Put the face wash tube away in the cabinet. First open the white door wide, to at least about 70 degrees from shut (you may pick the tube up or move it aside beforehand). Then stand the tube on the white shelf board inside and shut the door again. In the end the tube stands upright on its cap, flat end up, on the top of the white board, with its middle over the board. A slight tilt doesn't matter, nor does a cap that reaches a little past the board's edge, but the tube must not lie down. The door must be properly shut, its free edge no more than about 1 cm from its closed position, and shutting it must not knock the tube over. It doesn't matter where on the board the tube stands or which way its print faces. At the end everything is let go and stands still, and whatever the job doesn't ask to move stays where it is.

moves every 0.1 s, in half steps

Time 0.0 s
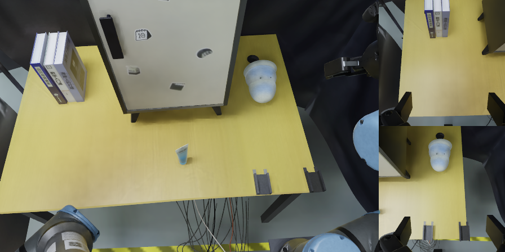C561 R581633355497589545600501507088 L373633344499589545600499504087

L503510511501506498500
L511538542501520496500
L527582584504540493500
L555628617505560489500
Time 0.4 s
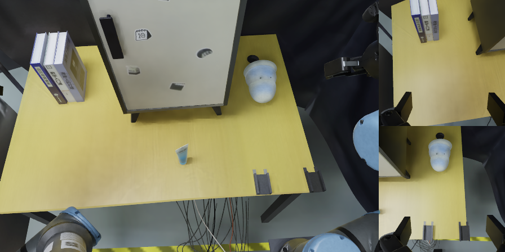C561 R581633355497589545600501507088 L376643353509588546599496488087

L591666629509574484500
L632696623511582482500
L668712598516586479500
L698714558518586478500
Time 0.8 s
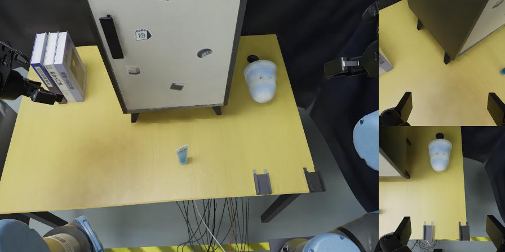C561 R581633355497589545600501507088 L401678374541582540579489440087

L709702515519582476500
L705680479519572476500
L680646456516560478500
L641606447513544483500
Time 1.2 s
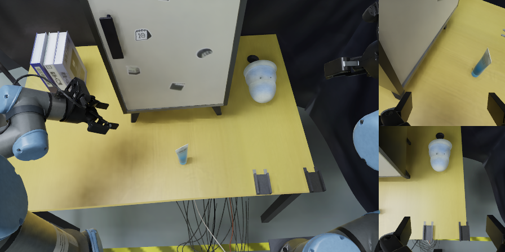C561 R581633355497589545600501507088 L436709370567570524544489411087

L588562460509526490500
L539526479504512495500
L509506496
hold
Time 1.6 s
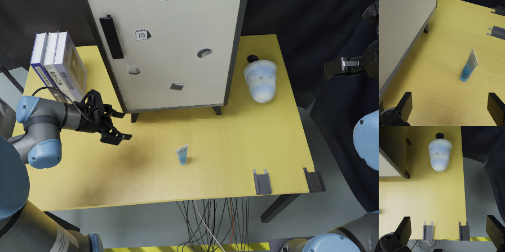C561 R581633355497589545600501507088 L444714366571567520536490407087

hold
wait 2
L506508502502504501500
L528530503504514499500
L559562504507530496500
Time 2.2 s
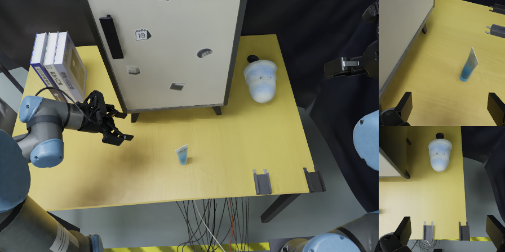C561 R581633355497589545600501507088 L446717367572567517531491405087

L587594501508544492500
L602618490509552488500
L609630480512552487500
L604628468510548486500
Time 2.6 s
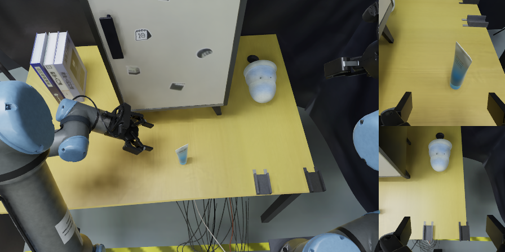C561 R581633355497589545600501507088 L464738365579561498500496400087

L587610463509538488500
L555574472506526493500
L527534485503512497500
L507508498
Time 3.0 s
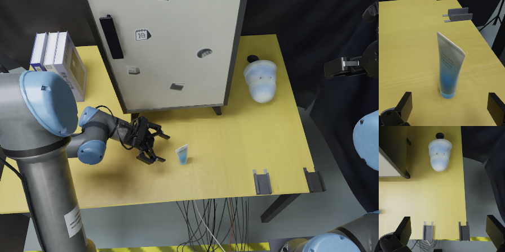C561 R581633355497589545600501507088 L474750361581558488485500401087

hold
hold
hold
L511508497
L520514495
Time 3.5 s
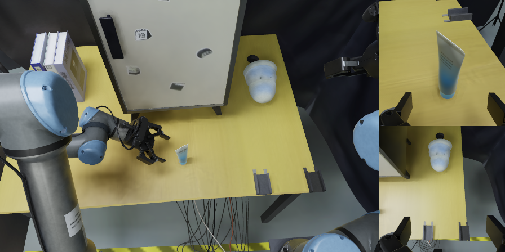C561 R581633355497589545600501507088 L475751360581557487485500401087

L528518495
L519512497
L521514498
L522516496
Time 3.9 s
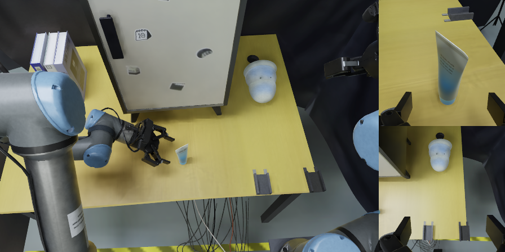C561 R581633355497589545600501507088 L479754360581557487485500401087

L528520495
L520512495
L521512498
L522514496
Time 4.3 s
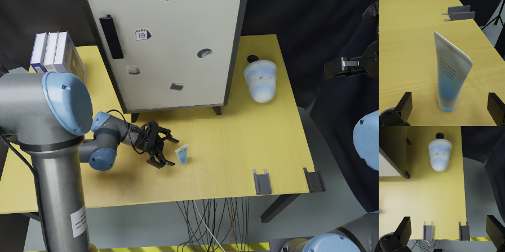C561 R581633355497589545600501507088 L483757359581557487485500401087

L528520495
L518512496
L515510498
L515510498
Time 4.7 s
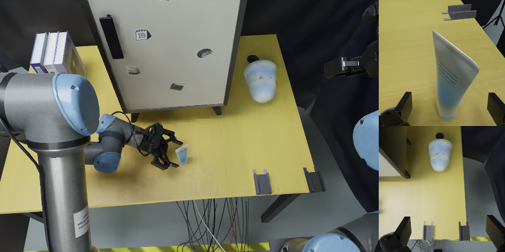C561 R581633355497589545600501507088 L486759359581557487485500401087

L515510498
L511508499
L504502499500500500460
L504502499500500500460
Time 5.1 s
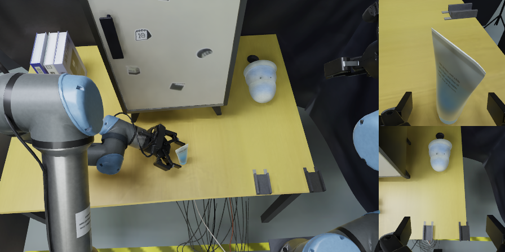C561 R581633355497589545600501507088 L488760358581557487485500401079

L502500499500500500460
L502500499500500500460
L500500500500500500460
L500500500500500500460
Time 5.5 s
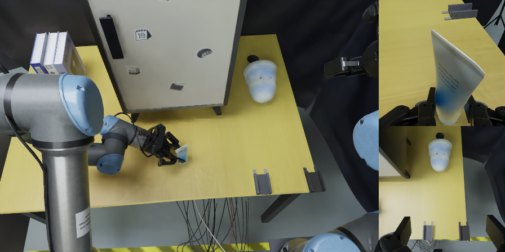C561 R581633355497589545600501507088 L488760358581557487485500401034

L500500500500500500466
L500500500500500500467
L500500500500500500467
L500500500500500500467
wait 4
L500488500
L500476500
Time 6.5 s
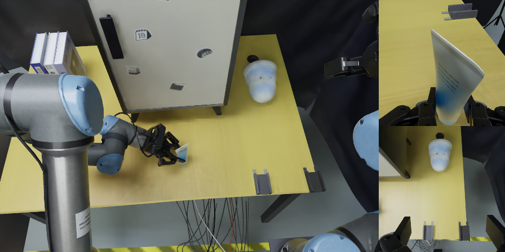C561 R581633355497589545600501507088 L488760358581557487485500401034

L500444500
L500422500
L500440500
L500474500
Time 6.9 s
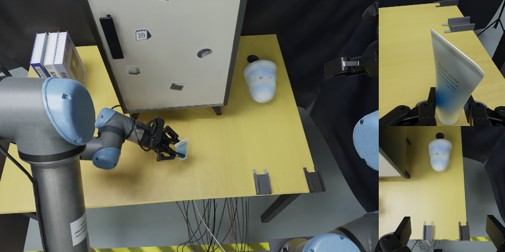C561 R581633355497589545600501507088 L488749359581557487485500401034

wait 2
L495494503500498500490
L481474516499490502490
L462444533500480506490
L439412550499470510490
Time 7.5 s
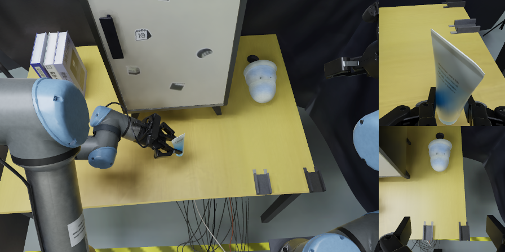C561 R581633355497589545600501507088 L484743362580559493493499400034

L420390557501462513490
L403372559499452512490
L390360553499444510490
L378350544500438508490
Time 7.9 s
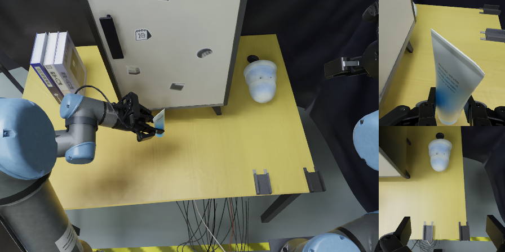C561 R581633355497589545600501507088 L466720372574565517523499403033

L371350531502434507490
L369352516503430505490
L373362503504428501490
L380370490505430497490
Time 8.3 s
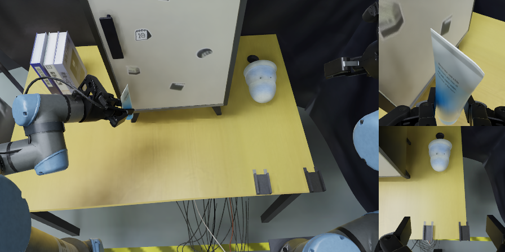C561 R581633355497589545600501507088 L443694375558566548563501422033

L389384480508434494490
L403400476508438492490
L417418471510446492490
L435436474508456494490
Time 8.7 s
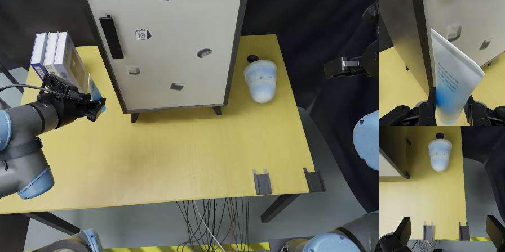C561 R581633355497589545600501507088 L426676370539560569587501450033

L451454476508468494490
L471472486505480495490
L485488494502490499490
L498496499
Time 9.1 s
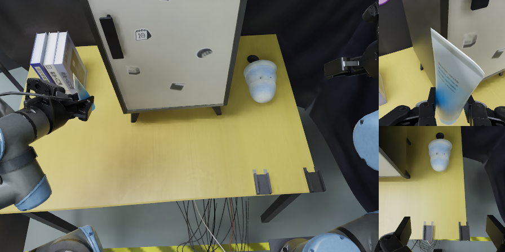C561 R581633355497589545600501507088 L421671368532557575592500461033

hold
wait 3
R494498509
R472494534503500497500
R437488572506502493500
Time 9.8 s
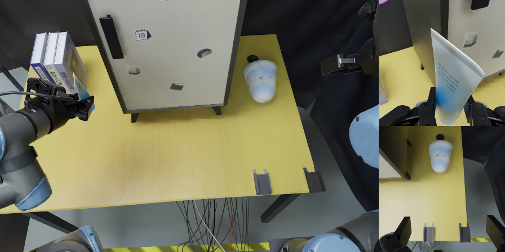C561 R578632358498589546600499507088 L421671368531558575592500462033

R394482606509502490500
R349478627513502489500
R300478632519502491500
R251480623525500492500
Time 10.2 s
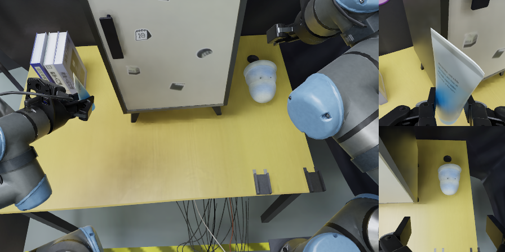C561 R549629380504584554600492505088 L421671368531558575592500462033

R210482599530500496500
R305490555519498497500
R289494530522498502500
R258496505526496505500
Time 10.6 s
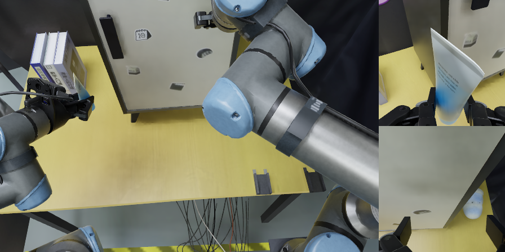C561 R508627391504575566599491505088 L421671368531558575592500462033

R280496500523496506500
R297500476521496508500
R294502456522496510500
R242506428527494514500
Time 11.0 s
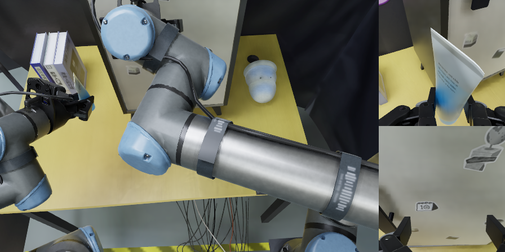C561 R465627386498564577600495507088 L421671368531558575592500462033

R307506431522494512500
R381504449512496509500
R446502477505498504500
R487500494
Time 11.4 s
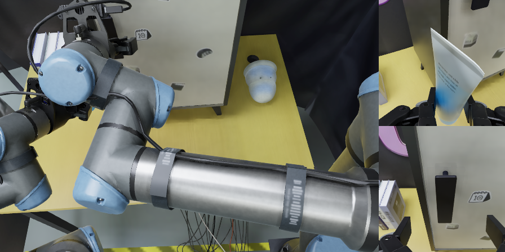C561 R445628378493558581600500509088 L421671368531558575592500462033

hold
hold
hold
R499506510500500500487
R499514520500500500487
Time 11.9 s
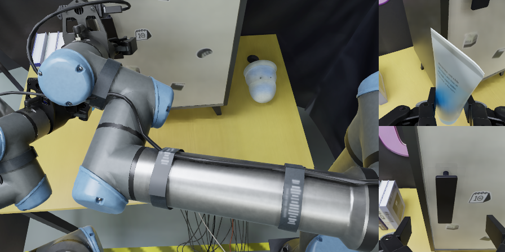C561 R444628378493558581600499509081 L421671368531558575592500462033

R497520528500500500488
R497522526
R498520524
R499520525
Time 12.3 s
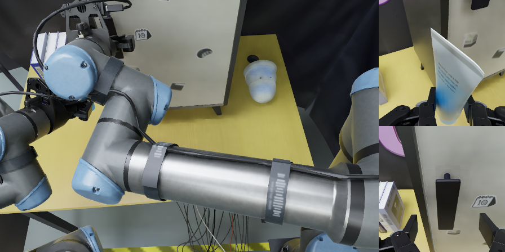C561 R444631383493557582600499509075 L421671368531558575592500462033

R499522527
R498522529
R498524529
R499522527
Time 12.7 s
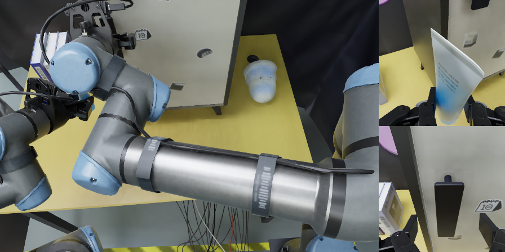C561 R444635388493558582600499509075 L421671368531558575592500462033

R497520526500500500491
R497520526500500500491
R499516520500500500492
R500512516
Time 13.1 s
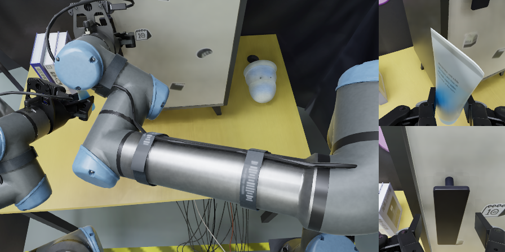C561 R443638392493557582600499509066 L421671368531558575592500462033

R500512516
R499510512500500500460
R498504506499500502460
R500500500499500502460
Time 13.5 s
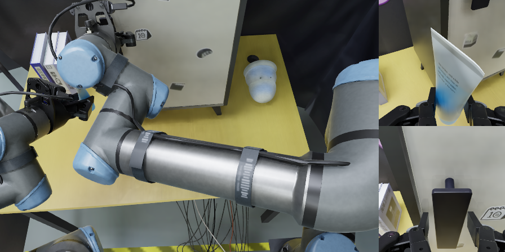C561 R443639394493557582600499509041 L421671368531558575592500462033

R500500500499500502460
R502500501500500500466
R501500498500500500468
R501498498500500500468
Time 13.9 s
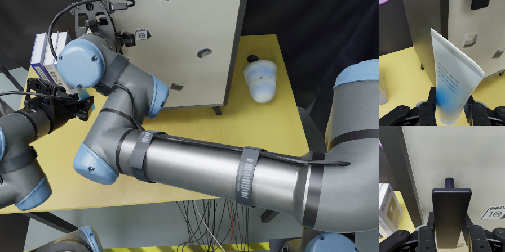C561 R443639394493558581600500509033 L421671368531558575592500462033

R501498498500500500467
hold
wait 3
R501500490500496500490
R503500482500494500490
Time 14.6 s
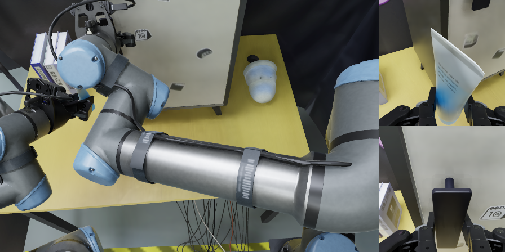C561 R443639393492558581600499510033 L421671368531558575592500462033

R505500472500490500490
R506498471500490500490
R507500467500488500490
R508500471500490500490
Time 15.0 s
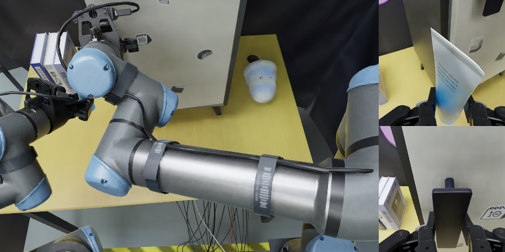C561 R444639387487558581599499516033 L421671368531558575592500462033

R508500471501490502490
R508498471499490502490
R510498470500488500490
R510500472500488500490
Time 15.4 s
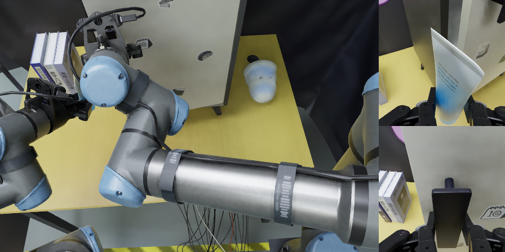C561 R446639382481558579597500523033 L421671368531558575592500462033

R510498472502488501490
R512498472500490500490
R512500470500490500490
R512500472500490500490
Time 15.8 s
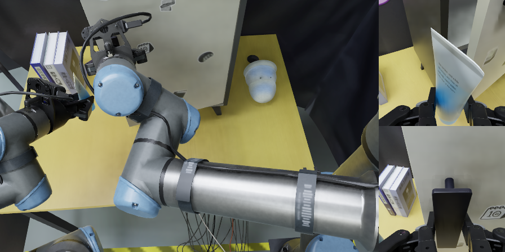C561 R448639377476558578595499530033 L421671368531558575592500462033

R514500473499490502490
R514500473500490500490
R514500471500488500490
R513498475502490501490
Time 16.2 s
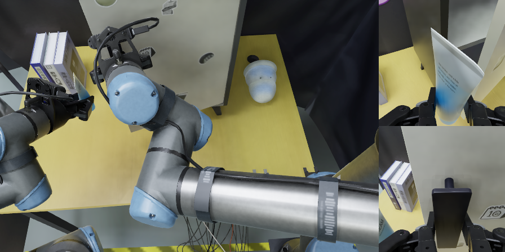C561 R450639371470558576593500536033 L421671368531558575592500462033

R515500475500490500490
R515500475500490500490
R518500472500488500490
R515500475500490500490
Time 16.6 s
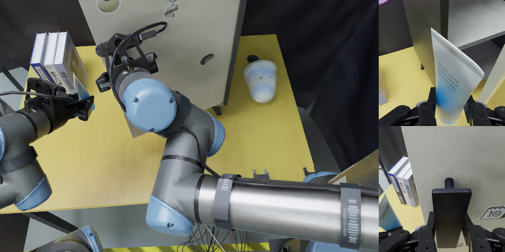C561 R452639366465558574590500543033 L421671368531558575592500462033

R517500476500490500490
R517500476500490500490
R520500472500488500490
R519498476500490500490
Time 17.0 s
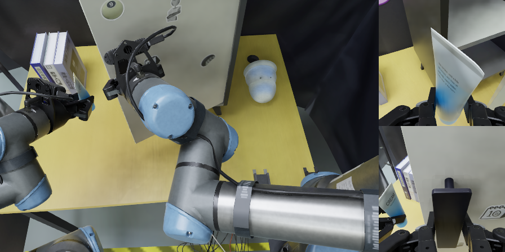C561 R455639361460558571587500549033 L421671368531558575592500462033

R519498476500490500490
R519498476502490501490
R521498477501488502490
R518498478501490502490
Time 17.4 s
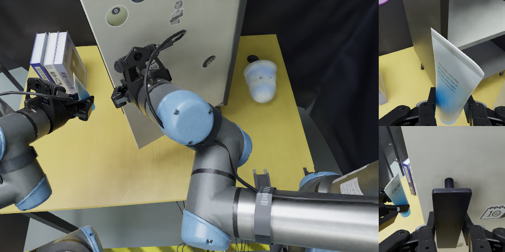C561 R458639357455558568583500555033 L421671368531558575592500462033

R520500479499490502490
R522500479500490500490
R523500477500488500490
R522500479500490500490
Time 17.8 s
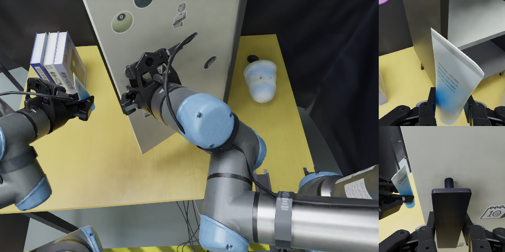C561 R462639353450558565579500561033 L421671368531558575592500462033

R522500479500490500490
R524500480500490500490
R524500480500490500490
R524500482502490501490
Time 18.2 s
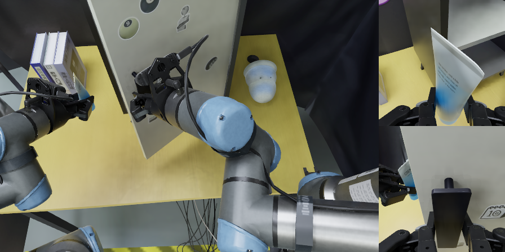C561 R466639348446558561575500566033 L421671368531558575592500462033

R524500482502490501490
R526498482502490501490
R526500480500490500490
R524500482500490500490
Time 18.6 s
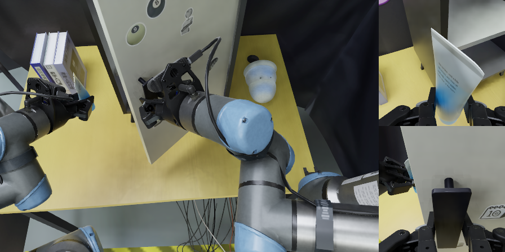C561 R470639345442557558570500571033 L421671368531558575592500462033

R525500484500490500490
R525500484500490500490
R528500483500490500490
R525500484500490500490
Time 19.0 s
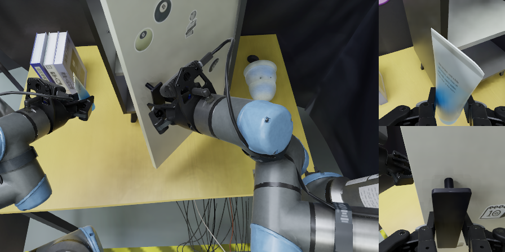C561 R474639341438558553565500576033 L421671368531558575592500462033

R527500485500490500490
R527500485500490500490
R529500483500490500490
R526500486500490500490
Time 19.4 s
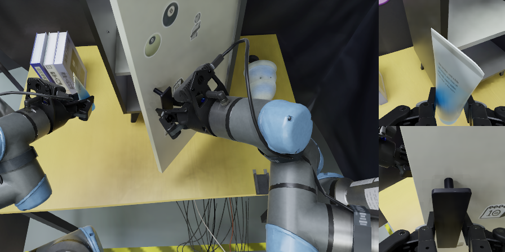C561 R479639338435558549560500580033 L421671368531558575592500462033

R526500486500490500490
R528500487500490500490
R531500486500488500490
R528500487500490500490
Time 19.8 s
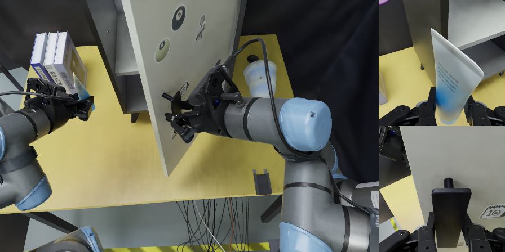C561 R484639335431558544554500584033 L421671368531558575592500462033

R528500489502490501490
R528500489502490501490
R530500488500488500490
R528500489500490500490
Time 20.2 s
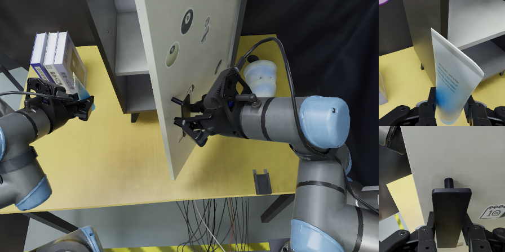C561 R489639333428558539548500588033 L421671368531558575592500462033

R528500489500490500490
R530500489499490502490
R532500490500488500490
R529500491500490500490
